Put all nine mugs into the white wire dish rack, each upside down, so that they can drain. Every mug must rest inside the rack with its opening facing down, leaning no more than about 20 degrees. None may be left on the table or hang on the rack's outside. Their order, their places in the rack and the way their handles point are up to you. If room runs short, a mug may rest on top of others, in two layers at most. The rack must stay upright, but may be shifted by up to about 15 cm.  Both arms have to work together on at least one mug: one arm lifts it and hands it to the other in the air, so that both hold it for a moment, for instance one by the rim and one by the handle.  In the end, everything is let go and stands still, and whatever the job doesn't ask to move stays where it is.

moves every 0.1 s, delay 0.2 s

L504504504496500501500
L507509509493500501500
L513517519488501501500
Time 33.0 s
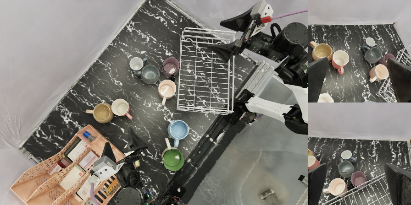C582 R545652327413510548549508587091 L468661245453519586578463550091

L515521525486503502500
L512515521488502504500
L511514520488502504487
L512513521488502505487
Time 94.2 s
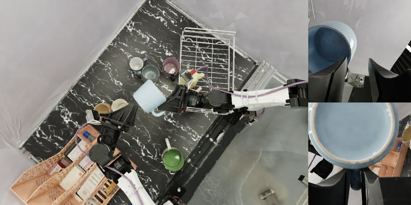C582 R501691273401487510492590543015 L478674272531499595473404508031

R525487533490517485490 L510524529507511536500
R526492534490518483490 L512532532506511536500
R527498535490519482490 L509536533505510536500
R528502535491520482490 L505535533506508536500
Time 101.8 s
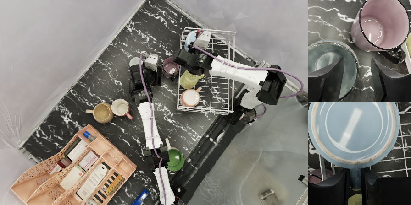C582 R546735343517564575598497480015 L502747322545557569589473464039

R495521501497499500490 L498484504504498503500
R495520502 L497478506506499503500
R496519502 L497478505505499503500
R497517500 L498479504505499503500
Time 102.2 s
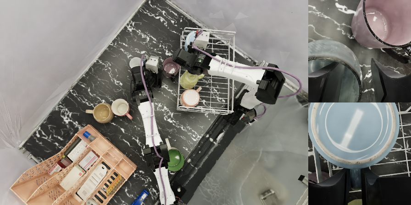C582 R546738344518564575598496480015 L503753320545560567589472465039

R496514498 L498479504504499503500
R495513498 L498479504504499503500
R495512497 L498480504504499503500
R496513497 L498481503504499502500
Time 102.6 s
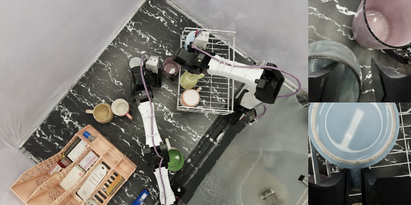C582 R546740345518564575598496480015 L503753321545559567590472465039

R496512497 L499483502503499502500
R497508497 L499486501503499501500
R497503498 L500492501
R498502498
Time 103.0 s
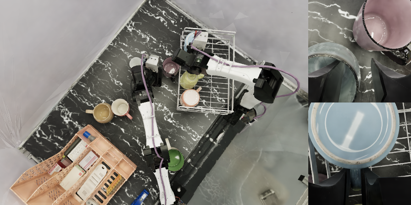C582 R546742345518565574598496480015 L503750322543559569590474465039

R499502498 L500508499
R499502498 L500513499
R499502498 L500513499
R499502498 L500512499
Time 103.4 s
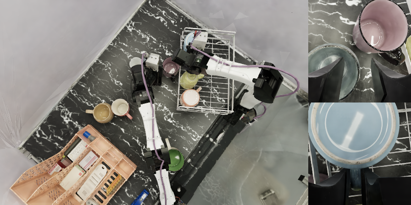C582 R545742345517565574598496480015 L502745322542556571591477465039

R500502498 L500509500
R500501498 L500508500
R500501498 L500506500
R499501498 L500506500
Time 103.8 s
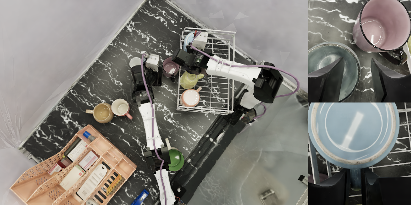C582 R545742345517565574598496480015 L502746322542557571591476465039

R500501498 L500506499
R500501499 L500506499
L500505499
L500504499
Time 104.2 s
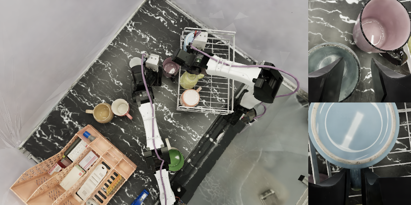C582 R545742345517565574598496480015 L502746322542557571591476465039

L500504499
L500504499
L500504499
L500504499
R500502499499500500529 L500504499498501500460
R500502498499500499529 L501505498498501500460
R499493496500500500526 L501493496498501500475
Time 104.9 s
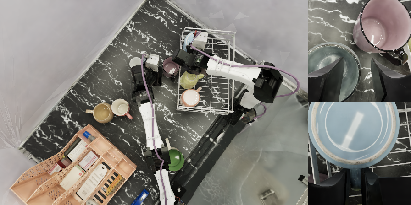C582 R545742345517565574598496480016 L502747322542557571591476465032

R498483494 L501481494498500500491
R499475491 L500468491497499498491
R500469488503501500500 L499455490498498496491
R502466485503501498500 L497443489499494491492
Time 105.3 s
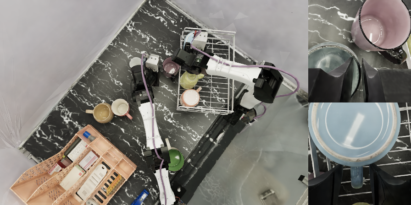C582 R544741344517566573598497481043 L503747321543559568590474466009

R505463484503502497500 L496433489500490486492
R501460480504497502500 L492427487501486481493
R504469485504498502500 L492429491504489485493
R509480490504499501500 L494429497510494491493
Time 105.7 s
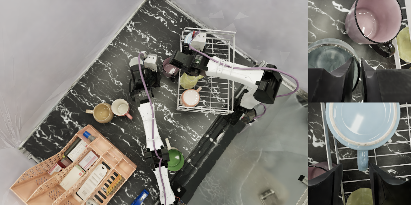C582 R541734340514567573598498483043 L503745317544563564589462476007

R511488497503501499500 L499429503514498497493
R505488490503497502500 L500419500514496492494
R504488491503497502500 L502421500514497493494
R504489492503497502500 L502422500515498495494
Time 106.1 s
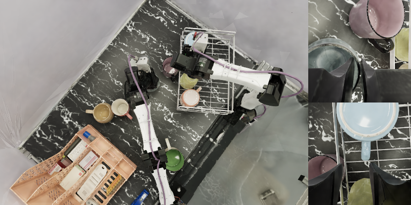C582 R540729336510566574599502486043 L500743314543564564587452489007

R503490497503499501500 L501427501516500498494
R499485490504495506500 L497420498514497493494
R499487490504495506500 L497425499514497493494
R500487492503495505500 L497428500514498495494
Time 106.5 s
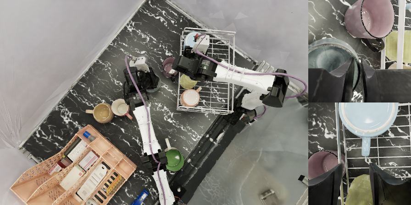C582 R540727334506566575599504488043 L501738313543562565585447494007

R495479488504493510500 L494417496514495492494
R496485491504494507500 L497418497515497493494
R497489492503495505500 L500419497515498495494
R499492497503497502500 L502424498516500498494
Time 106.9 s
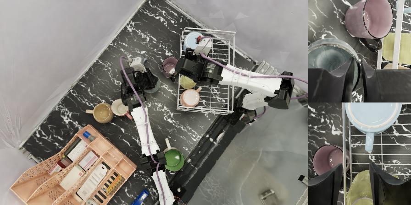C582 R539724331498565576599512493043 L499736313544561566581441501007

R496488492504494506500 L501417495514497493494
R498489492504494505500 L501420495514498494494
R499489492503495505500 L501423495515499495494
R499489498503497503500 L501425496516500499494
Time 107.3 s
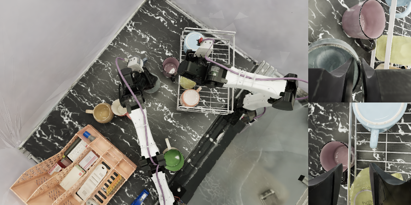C582 R538722329491563577599517498043 L498732312544559568577437505007

R500495500 L503427497517501500494
R496488491504494506500 L501417494515498494494
R497489491504494506509 L501423494514498495494
R494481484505491512509 L498418492512494490494
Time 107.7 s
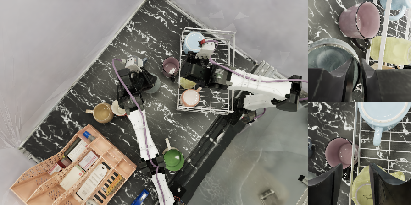C582 R537720327486562577598521501043 L497728312543558569575434508007

R495483490504494510506 L498427492512495493494
R492481485505491513500 L497421490511493488494
R489478481506489516500 L496416489511492485494
R491483484505490512500 L498427491511494488494
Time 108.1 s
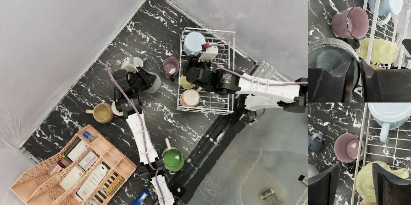C582 R536716323475557578595529509051 L496719311543553573568428513007

R489478482506489515500 L497427490510493486494
R487476482507488517509 L497428488508492484494
R486477475507486520509 L497425484507491480494
R485472472508485522506 L497424481506490478494
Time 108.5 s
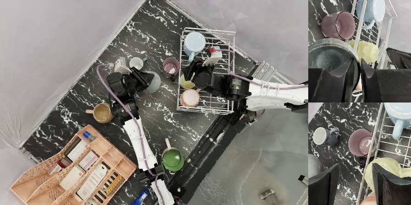C582 R534711317460550577589541520052 L494709309542547577556419519007

R484467473508485525500 L496424479506490477494
R484467473508485525500 L497423479506490476494
R485468472508485525500 L498426479506491476494
R486466470508485525500 L499431478506492475494
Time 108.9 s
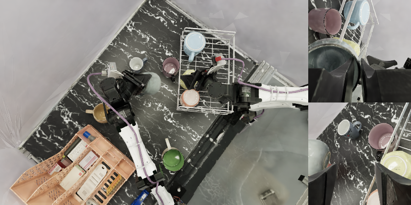C582 R532706308440536571575555536060 L491699306541542581535411529007

R487465469508485526500 L499434477505492475494
R489464469507485527500 L499437476505493475494
R491463468507485527500 L499436476505493475494
R493461467507485528500 L500438475505494475494
